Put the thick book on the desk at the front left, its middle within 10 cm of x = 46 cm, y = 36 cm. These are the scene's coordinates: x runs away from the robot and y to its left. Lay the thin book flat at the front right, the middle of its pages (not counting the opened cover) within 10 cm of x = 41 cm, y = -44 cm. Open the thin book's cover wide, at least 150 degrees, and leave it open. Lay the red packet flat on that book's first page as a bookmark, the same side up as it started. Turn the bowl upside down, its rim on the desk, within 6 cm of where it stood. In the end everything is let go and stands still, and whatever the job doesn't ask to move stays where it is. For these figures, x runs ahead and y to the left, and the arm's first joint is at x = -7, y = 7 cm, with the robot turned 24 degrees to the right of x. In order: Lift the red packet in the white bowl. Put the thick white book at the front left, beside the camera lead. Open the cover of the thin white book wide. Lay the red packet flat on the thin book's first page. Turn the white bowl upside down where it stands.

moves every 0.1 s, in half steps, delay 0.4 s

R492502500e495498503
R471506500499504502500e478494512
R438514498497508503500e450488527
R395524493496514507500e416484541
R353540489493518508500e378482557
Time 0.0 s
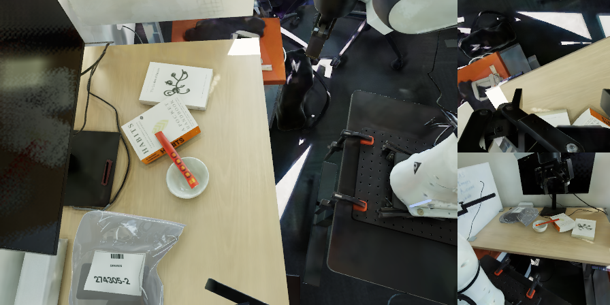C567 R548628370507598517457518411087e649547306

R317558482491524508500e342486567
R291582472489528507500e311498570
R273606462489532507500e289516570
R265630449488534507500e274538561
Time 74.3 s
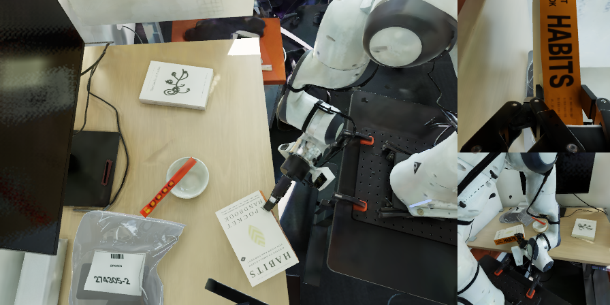C567 R523713292441511420491401493045e569586347

R484508416510490503490
R484508428510492503490
R480514421510490501490
R478520416508490500490
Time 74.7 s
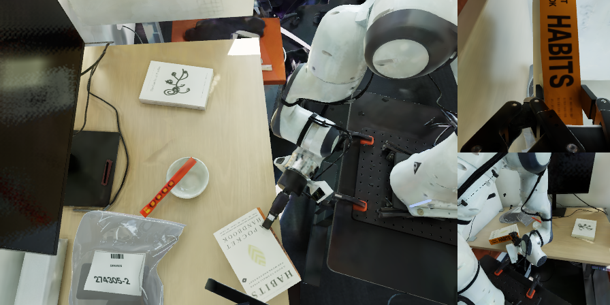C567 R522713280445512417491401491045e567585342

R480520427508492500490
R476522422506492500490
R476522422507492498490
R477520437507496498490
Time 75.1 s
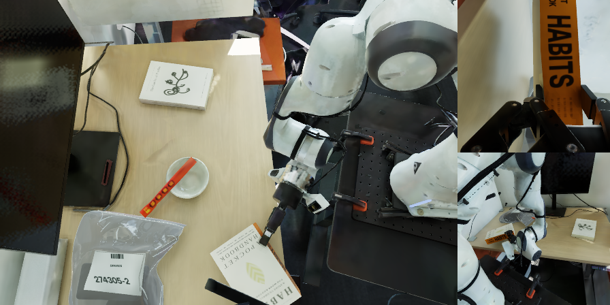C567 R518714270450514415492401488045e564586337

R479518439505496497490
R479514446
R481514452503498497490
R486510464
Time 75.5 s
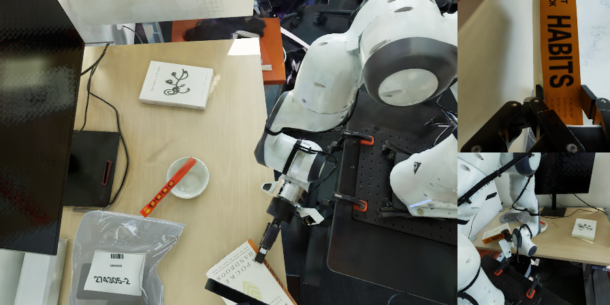C567 R515717260454516413493401486045e561588332

R487510469
R488510471505500497490
R490510472
R492510470
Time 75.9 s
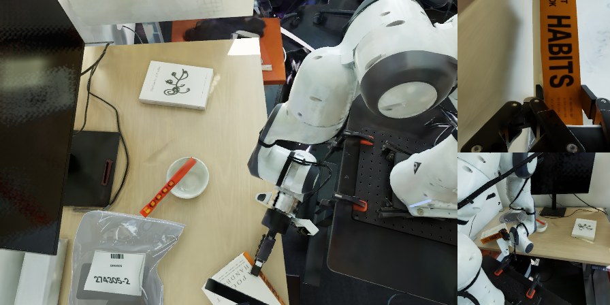C567 R513718254456516412493401485045e560590330

R494510473
R495512474505500497490
R495514474505498497490
R495514475505500497490
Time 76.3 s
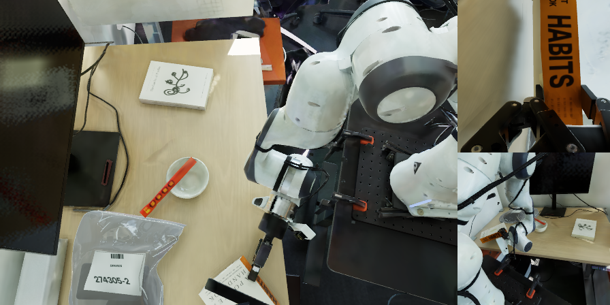C567 R511718252456516412493401485045e559591328

R498512480505500497490
R501512484506500495490
R502512486506500495490
R503510489505500497490
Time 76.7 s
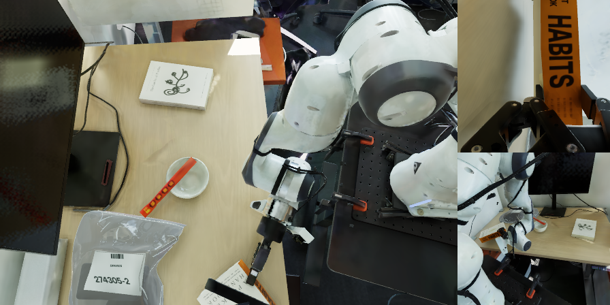C567 R510719249457516411493401485045e558591327

R503510489507500498490
R503510490507500498490
R504510495
R504508499
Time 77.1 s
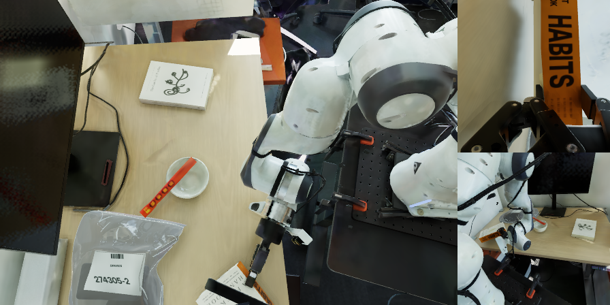C567 R509719249457516411493401485045e558592327

R505506504
R505506506
R505506506
R505506506502500501514
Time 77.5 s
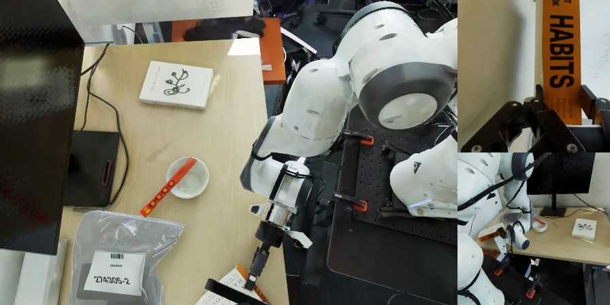C567 R509719247457518411492402484044e558592326

R505506506502500501506
R505504506502500501507
R503498503
R500494500
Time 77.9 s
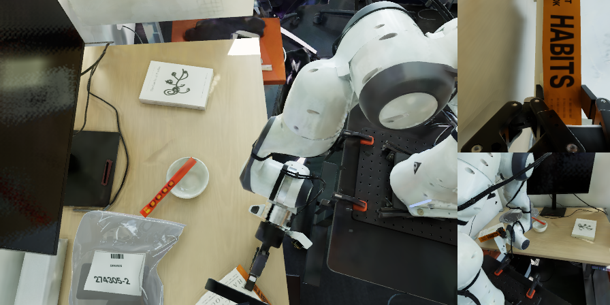C567 R509720247457518411491402484044e558592326

R500492500
R500492500
R500492500
R500492500
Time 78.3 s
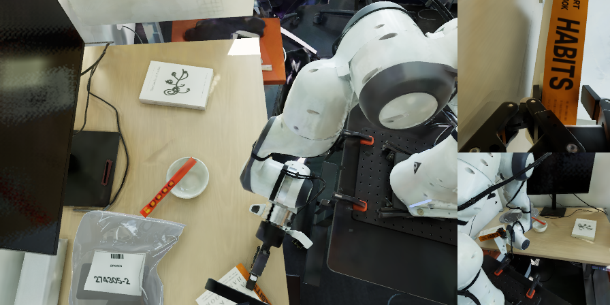C567 R510721248458521412491402481051e558592326

R500492500
R497498495502502499500
R495504490509500497500
R492508485514500494508
R489512480519500491508
R489514476524498489509
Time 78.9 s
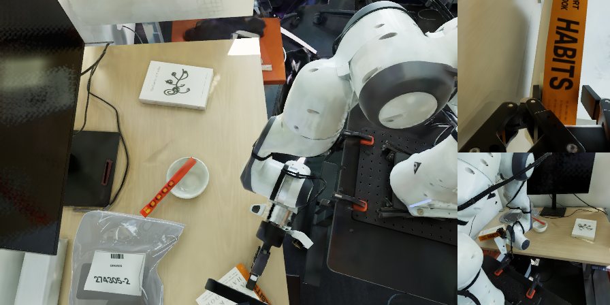C567 R510721247457520412491402482051e558591326

R487512475526498489500
R487512473526496489506
R487510473524496489500
R488508478518496489500
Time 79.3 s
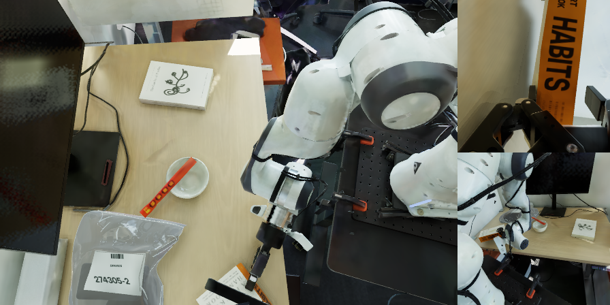C567 R509722247456525414489403478059e559590325

R488510478519498487500
R486512479519500487500
R485510481517500486500
R486504483512500489500
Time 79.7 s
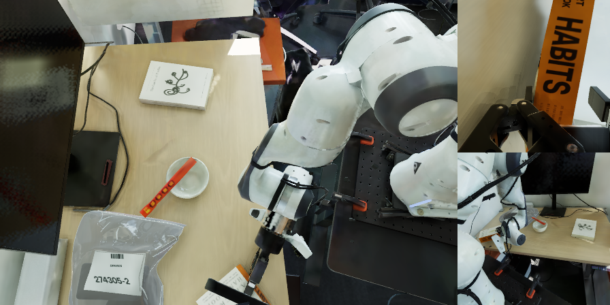C567 R509724244458534416487406468066e559588321

R488500486507500490500
R488500490507502492500
R490500493507502492500
R490500493506502494500
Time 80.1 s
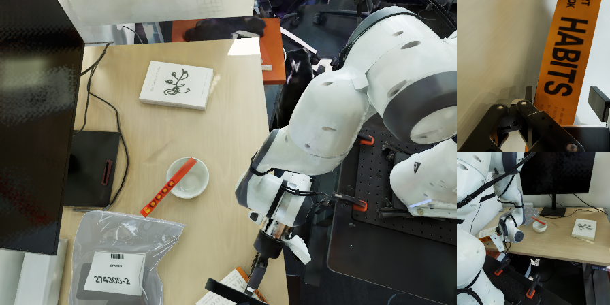C567 R508725243460540418484409463066e560586318

R490498493504500495500
R494496494
R497498497
hold
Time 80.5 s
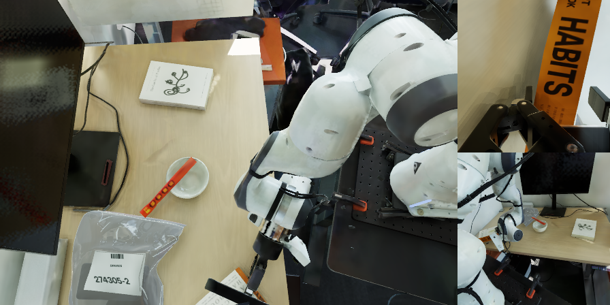C567 R508726242460542419482409461066e560586316

R501504502
R501504502
R501504502
R511504520
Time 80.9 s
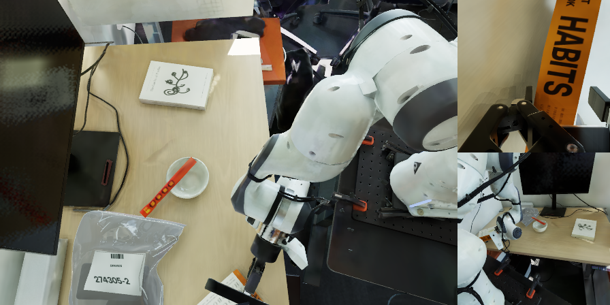C567 R507725241461544419481410460066e561585315

R518506537
R527506554
R533502564
R536472574
R539442579
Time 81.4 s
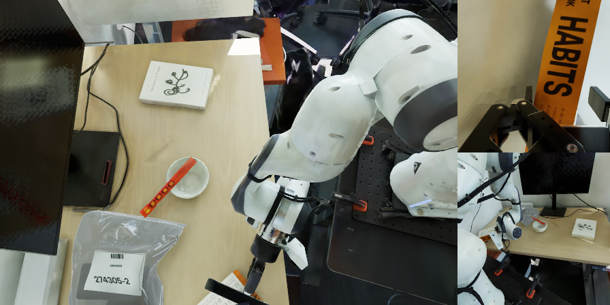C567 R507726243461545420480411460066e561584316

R535406590497502503500
R531382597498504501500
R525370604498508499493
R519366608498512499493
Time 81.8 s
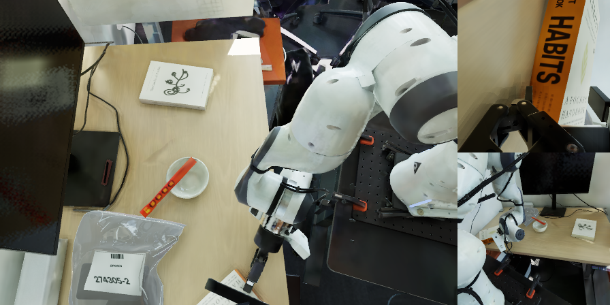C567 R510725250460545420480411460066e563581319

R518388606499514498491
R518410599499514498500
R519434589499512498500
R517456589499516498500
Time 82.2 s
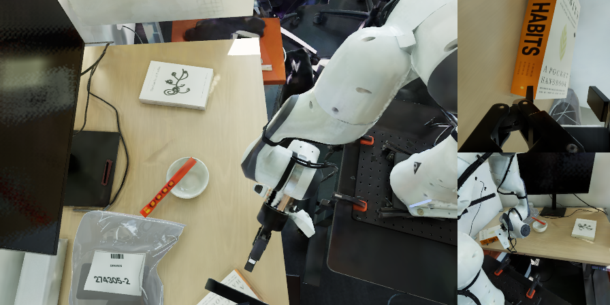C567 R509708266456546423477411460058e575568323

R514472592497518497500
R512482591497520495500
R508490597497522495500
R506494598497522495500
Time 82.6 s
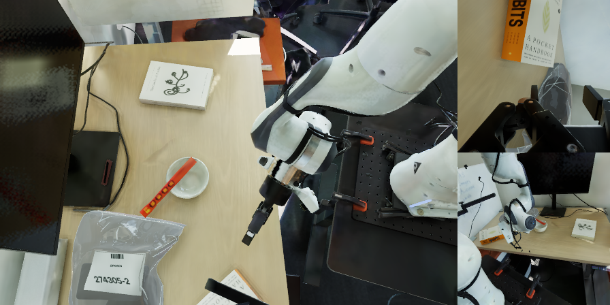C567 R509699280449548428473412461055e585559323

R505498602499522496500
R507498573499516498500
R506500575499516498500
R505502579499518496500
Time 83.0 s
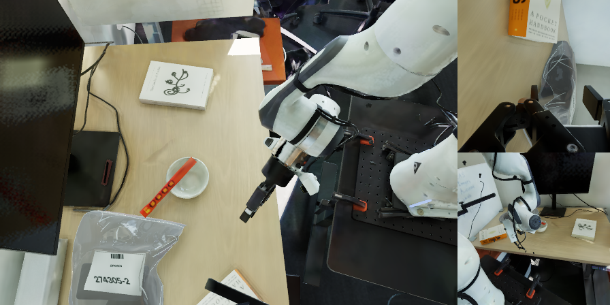C567 R508697292443549434467413464055e589557325

R504502591499522496500
R505504575501518496500
R503504580501518496500
R500506584501520496500
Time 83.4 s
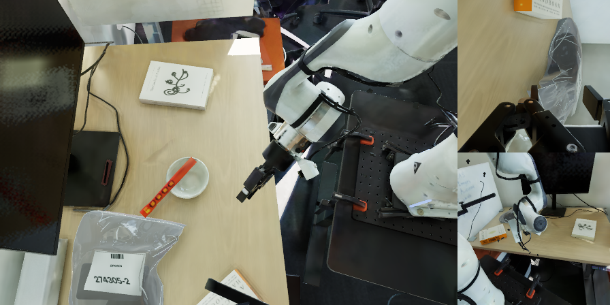C567 R507697304438550440462413468055e591556327

R498506597504524495500
R497506579503518497500
R495508584503520497500
R494508588504522495500
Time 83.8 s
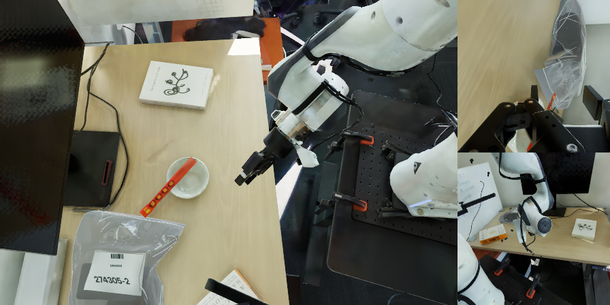C567 R506697315433551446458414471055e592556329

R492510602504526495500
R495510580502520494500
R493510584502520494500
R494514590502522494500
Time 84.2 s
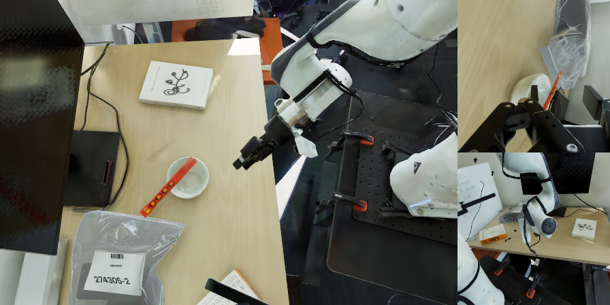C567 R505697326429552453454415475055e593556331

R492516602504524495500
R496516582504520495500
R495520584502520494500
R494524590502522494500
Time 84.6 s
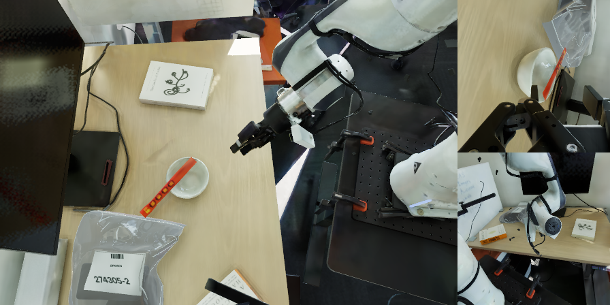C567 R504696337425554461450416479055e594556333

R492526602502524492500
R495526584502518494500
R495528586502520494500
R495530593502522492500
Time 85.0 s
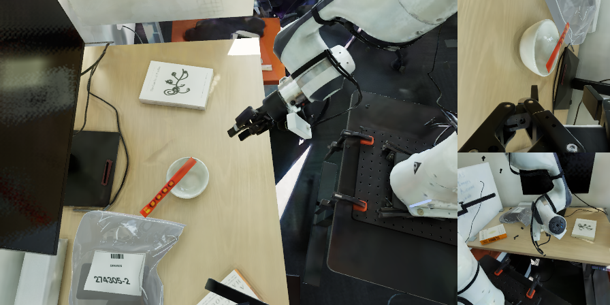C567 R502695349423555469447417483055e595556334

R493530605502524492500
R496530582502518492500
R495530586502520494500
R495532593502522492500
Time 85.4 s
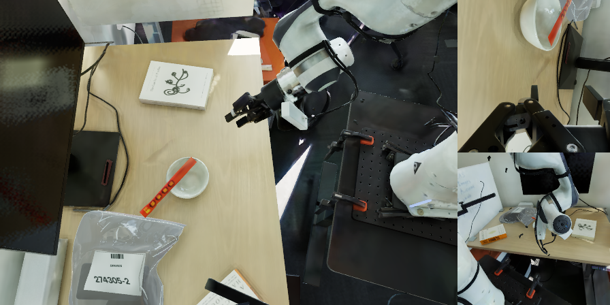C567 R501695362421557479444418489055e594557336

R495532605502524492500
R497530587502518492500
R498534589502520492500
R496536595502522492500
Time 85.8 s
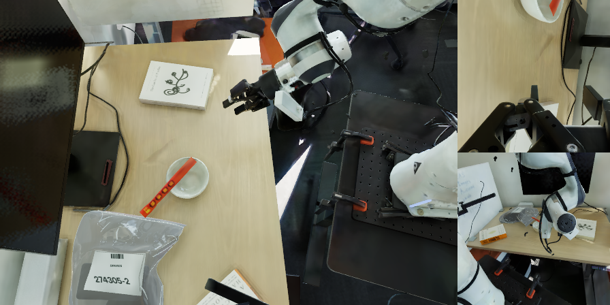C567 R499695371420558486442419493055e593558338

R496538603502526492500
R496544610502524492500
R495552613502520492500
R496558616502518492500
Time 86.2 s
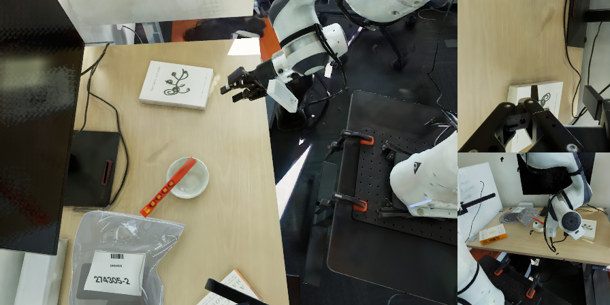C567 R498695383420560495440420499055e591560340

R498556589502514492500
R499566585502512492500
R499574585502510494500
R498578589502510494500
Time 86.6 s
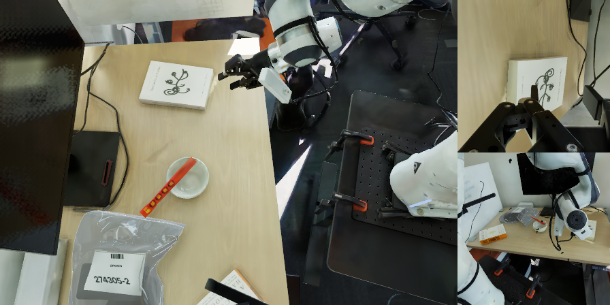C567 R496697398421561504439421505055e588564344

R501570578502508494500
R500570569502508494500
R499568558500508494500
R496564553502508494500
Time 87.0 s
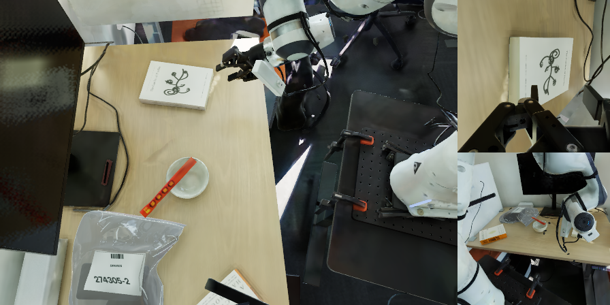C567 R495702408422562508439421508055e584569348

R500562548502508494500
R501558544502508494500
R505554539502506494500
R507550538502506494500
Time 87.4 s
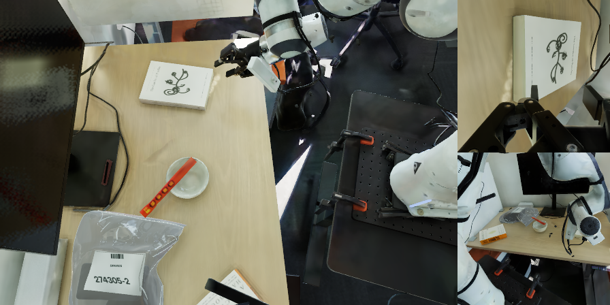C567 R493707414422562511439422510055e581575352

R508548536502506494500
R510546535502506494500
R510546535502504494500
R512544529502504494500
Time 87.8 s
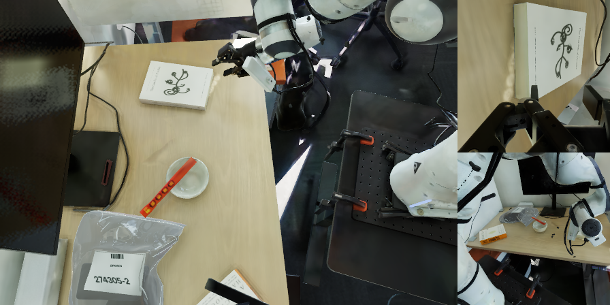C567 R491710417423562512439422511055e579578353

R513540525502502494500
R514538521502502494500
R516534517
R516534517
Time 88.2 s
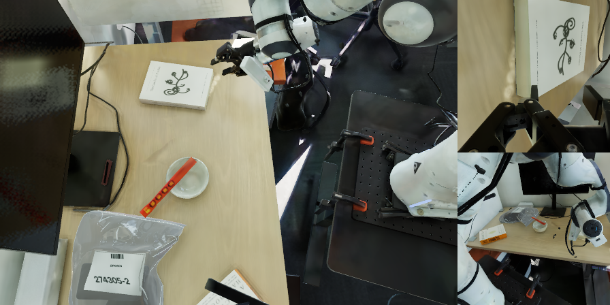C567 R491712419423563513438422512055e578580354

R518532516
R514530515
R509522511
R504512507
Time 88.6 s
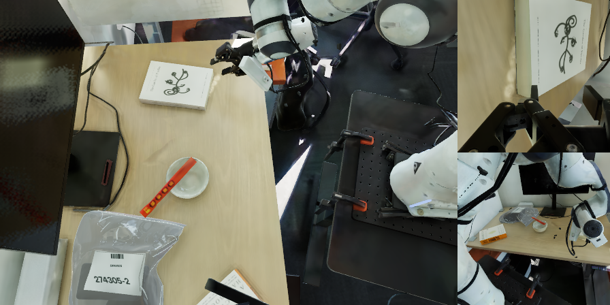C567 R491713420424563514438422512055e577581355

hold
R498496499
R499494498
R499494496
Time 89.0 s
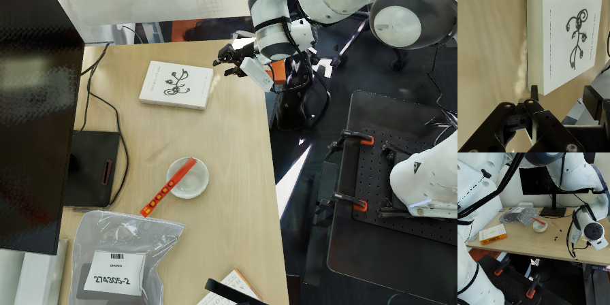C567 R493717422425565515437424513055e576583356

R502496494
R502496494
R502496494
R502496494
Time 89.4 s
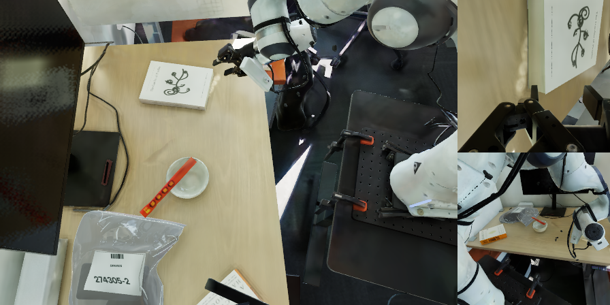C567 R492717422425564515437423512055e576584356

R502496494
R502496494
R502496494
R502496494
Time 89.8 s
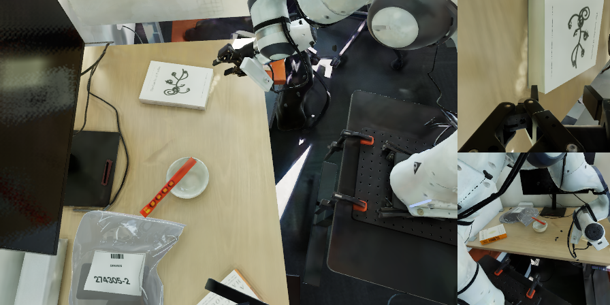C567 R492716422425564515437424512055e576584356

R502496494
R504496495
R503498497
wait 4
R486522504
R475542507
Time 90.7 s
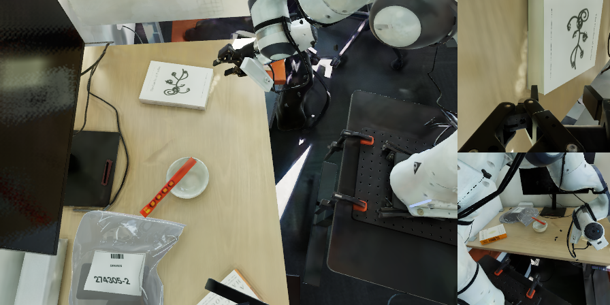C567 R493716421425565515437424512055e576584356

R461562511
R451580518
R447572522
R449558524
R451538525
R453524525
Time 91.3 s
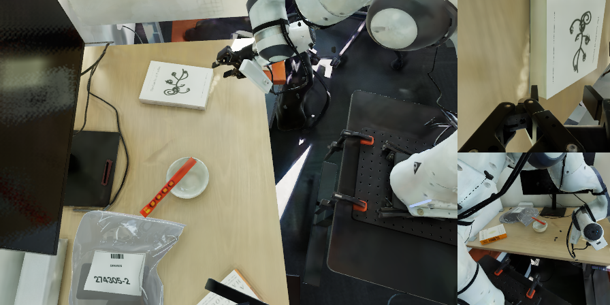C567 R490720421425565514436424512055e575586357

R453518525
R454516521
R461512519
R466508517
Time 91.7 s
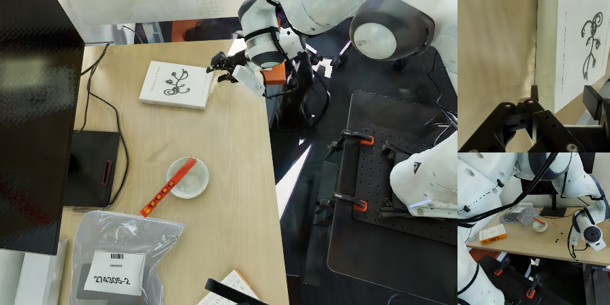C567 R484725422425564513436423510055e571593358

R473504515
R475498513
R473492513
R474488511
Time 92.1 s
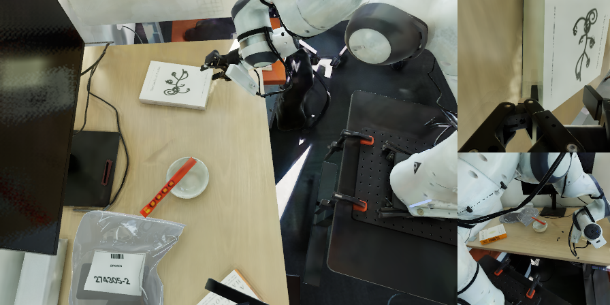C567 R480724423425564515437423510055e570594357

R472476510
R470464510
R469454507
R469450507
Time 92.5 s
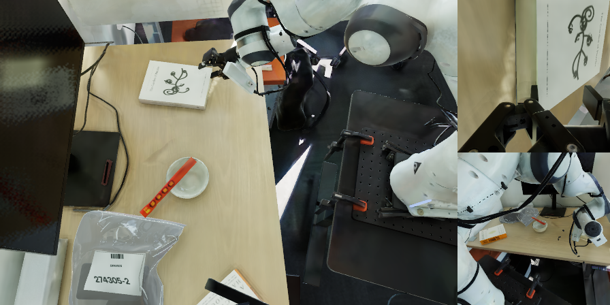C567 R479722424425564515436424510055e570594357

R475462505
R482478503
R487494500
R492502500
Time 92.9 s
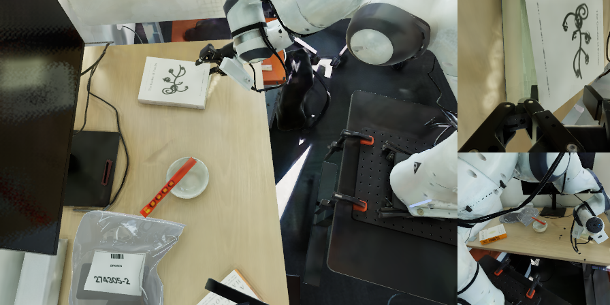C567 R476716425425564515436424510055e570592356

R492504500
R492504500
R494504500
R493504502
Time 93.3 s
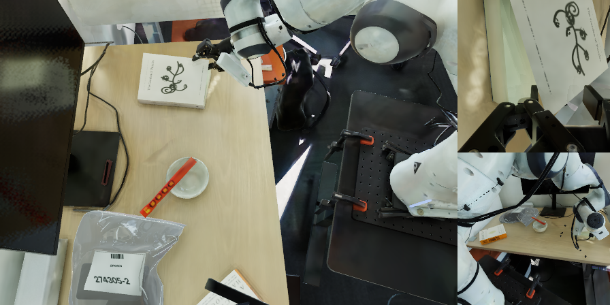C567 R475714425425564515437423510055e571591355

R495504503
R494504505
R495504503
R497506503
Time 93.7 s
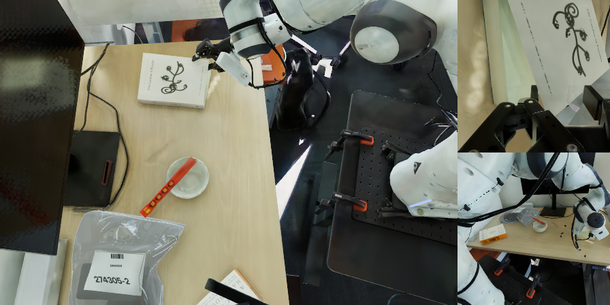C567 R475714425425565514437424512055e571591355

R499506504
R499506502
R501504502
hold
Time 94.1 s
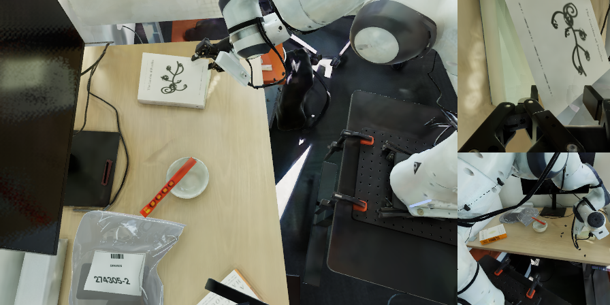C567 R474714425425564514437423512055e571591355

hold
hold
hold
R498492491508486494500
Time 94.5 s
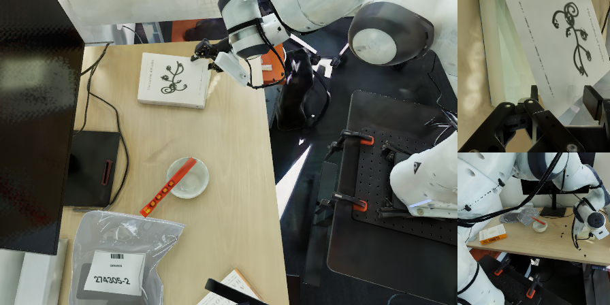C567 R474714425425564514437424512055e570592356

R493484483514472490500
R489476474519462485500
R485470468520458483500
R488464463522458484500
R491460462522458482500
R494456458522456482500
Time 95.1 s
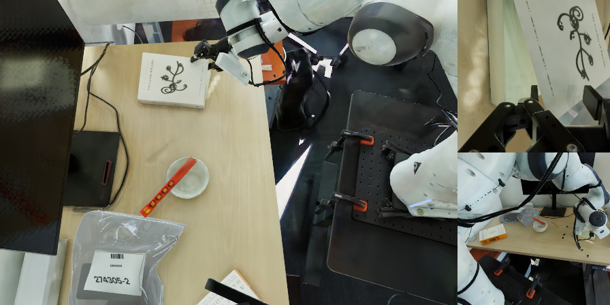C567 R473714424427568509432427498055e570592355

R499458456522456482500
R504458453522456482500
R511460449520454481500
R514460446518454481494
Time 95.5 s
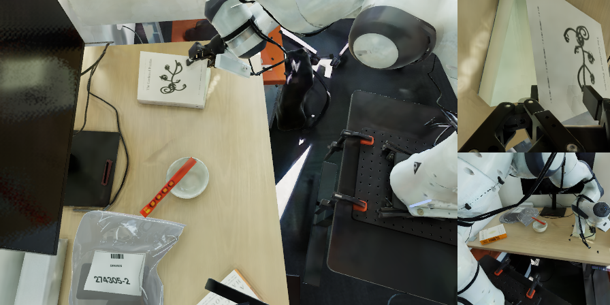C567 R470710420433574503428436473055e569590351

R517462443517454480494
R519462439517454480493
R521466437517454478500
R524468436517454478500
